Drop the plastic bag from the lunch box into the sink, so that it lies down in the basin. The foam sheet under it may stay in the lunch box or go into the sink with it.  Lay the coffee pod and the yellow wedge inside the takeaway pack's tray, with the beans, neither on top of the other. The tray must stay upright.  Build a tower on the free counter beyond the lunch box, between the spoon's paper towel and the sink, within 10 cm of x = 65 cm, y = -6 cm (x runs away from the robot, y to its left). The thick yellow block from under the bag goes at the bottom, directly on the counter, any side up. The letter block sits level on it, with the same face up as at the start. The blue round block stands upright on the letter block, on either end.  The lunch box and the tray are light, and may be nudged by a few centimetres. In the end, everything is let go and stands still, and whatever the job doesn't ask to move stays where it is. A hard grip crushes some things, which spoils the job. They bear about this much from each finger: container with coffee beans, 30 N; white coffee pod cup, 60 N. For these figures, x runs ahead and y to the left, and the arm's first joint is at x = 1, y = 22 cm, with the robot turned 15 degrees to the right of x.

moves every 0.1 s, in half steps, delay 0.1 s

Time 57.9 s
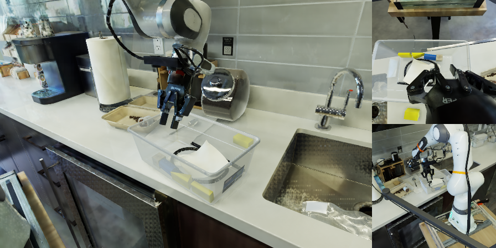C527 R483579399469587462428505570046e444444353

R492540493507500509500
R493534497508500507500
R494528500508500507500
R493524502508500507500
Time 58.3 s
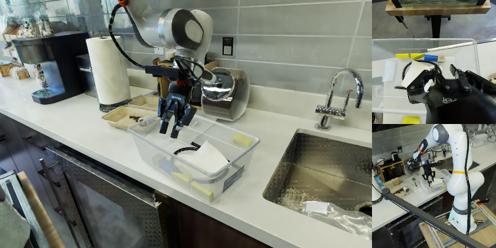C527 R483585396468586461429505570046e446446354

R493522502508500507500
R493522502508500507500
R493524502508498507500
R494520504508498507500
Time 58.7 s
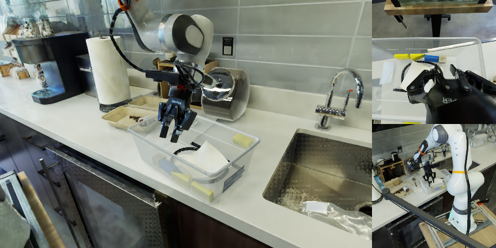C527 R482588395467586461429505571046e447447355

R495514507508498507500
R495508509509498505500
R496506511509498505500
R496504511509498505500
